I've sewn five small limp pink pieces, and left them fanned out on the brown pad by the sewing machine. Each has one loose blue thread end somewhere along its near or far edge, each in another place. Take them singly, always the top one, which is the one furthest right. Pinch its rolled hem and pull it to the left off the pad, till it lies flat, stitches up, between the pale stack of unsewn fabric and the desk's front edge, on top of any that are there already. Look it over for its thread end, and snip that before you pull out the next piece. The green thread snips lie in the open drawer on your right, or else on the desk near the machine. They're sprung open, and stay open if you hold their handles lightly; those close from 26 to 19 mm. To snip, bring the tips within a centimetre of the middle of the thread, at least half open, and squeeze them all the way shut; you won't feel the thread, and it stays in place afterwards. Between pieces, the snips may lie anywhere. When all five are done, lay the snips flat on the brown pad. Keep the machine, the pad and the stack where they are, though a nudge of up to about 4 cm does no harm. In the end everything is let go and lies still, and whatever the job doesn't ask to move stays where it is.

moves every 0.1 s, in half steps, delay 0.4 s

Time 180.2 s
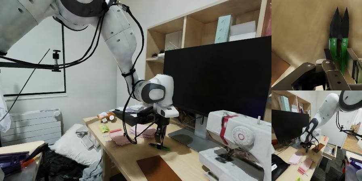C509 R534592402500600500543500590023e453452361

R488444500496514497500
R472432495494526494500
R455428489489536492500
R440446483485544490500
R436466481482546489500
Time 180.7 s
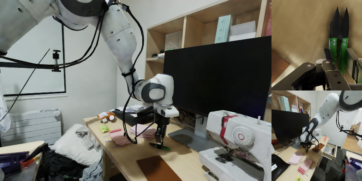C509 R534590402500600500544500590023e452450361

R434484477484548488500
R438494475485550485500
R445498476485550485500
R451498477486550483500
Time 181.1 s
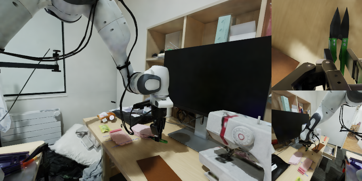C509 R529581402504600496560501580023e445443363

R454500487487546484500
R458504494489542484500
R471502498490530487500
R481506504494518490500
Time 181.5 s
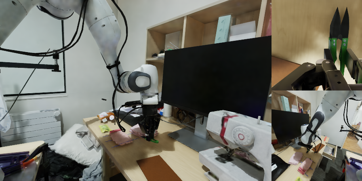C509 R519582399507599487577503563023e437439366

R492508507498510492500
R497510506499506494500
R499512507499504494500
R500514509499504494500
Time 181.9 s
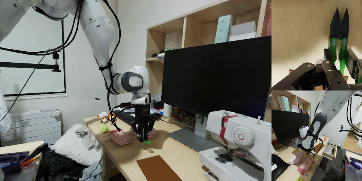C509 R512583399508598481587502550023e433438370

R501516513497504495500
R501516513497504495500
R505518513497502495500
R508520510497502495500
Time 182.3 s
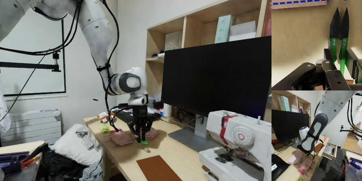C509 R510584399508598481587502549023e432439370

R511518508499502494500
R513516507499502494500
R511512508499504494500
R511510508499504494500
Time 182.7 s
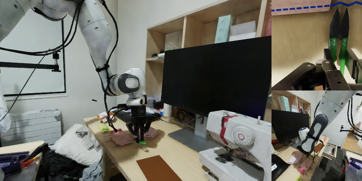C509 R509585400508598481587502549023e431439371

R511510508499504494500
R510508506
R511506503
R512502500
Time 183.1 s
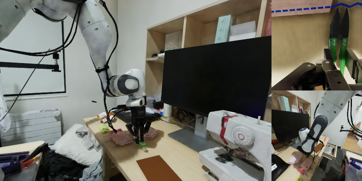C509 R509586400509598481587502548023e431439372

R512500500
R510498501
R505498502
hold
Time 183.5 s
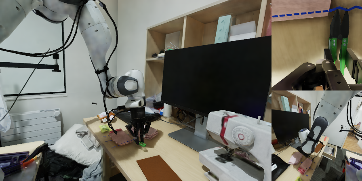C509 R509587401510598481588500547023e431440373

hold
hold
R497500499
hold
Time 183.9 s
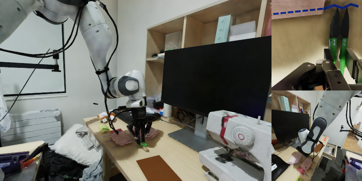C509 R511587401511597481588499547023e431441373

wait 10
R498500501501498502478
R498500501501498502478
R498500501501498502481
R498500501500498500484
R500498500500500500484
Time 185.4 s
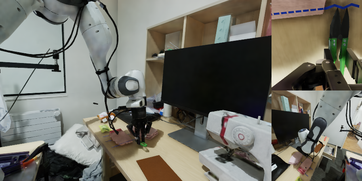C509 R510587401511597480588500547021e431441373

R500498500500500500484
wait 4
R511478478
R523456455501500502490
R532458430507504505490
R534464413513508507490
R528478402518510508490
R509488426517508506490
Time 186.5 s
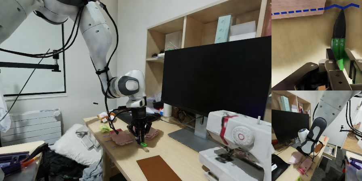C509 R511587400511597480588500547017e432441373

R504496434517508506490
R506500437519508505490
R511502430521508504490
R510500440519506501490
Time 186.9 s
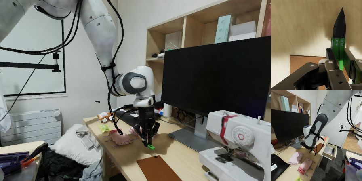C509 R519583385507598483590501544017e436438366

R513502433519508501490
R512504436519508501490
R512504439519510501490
R513504442516508500490
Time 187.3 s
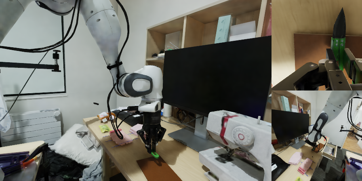C509 R521584375502599489591503541017e440437359

R510510456513506499490
R506516469508504498490
R505520481505504497490
R504522486504502495490
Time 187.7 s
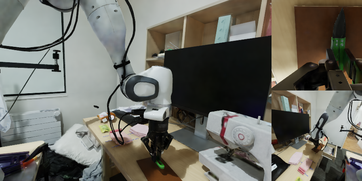C509 R524585364499600496593503537017e444437353

R505526488504502495490
R507526487504502495490
R507526484502502495490
R510522485502502495490
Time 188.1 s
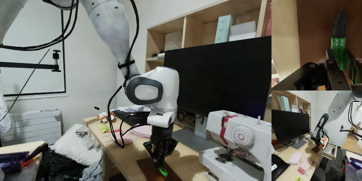C509 R525586360498600499593503537017e446437349

R509522491502504495490
R509520495502504495490
R508518498503504496490
R508514498503502496490
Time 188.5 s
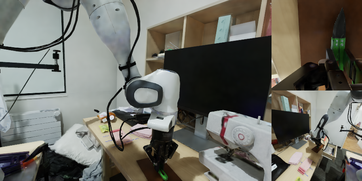C509 R525588359498600499593503537017e447438349

R511512499504502495490
R511510499503502494490
R512510498502504495490
R507510496
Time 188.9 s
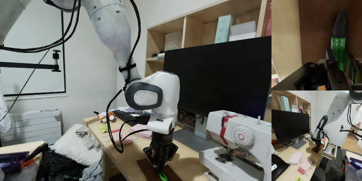C509 R525589358497600499593503537017e448439349

R503508498
R502504499
hold
hold
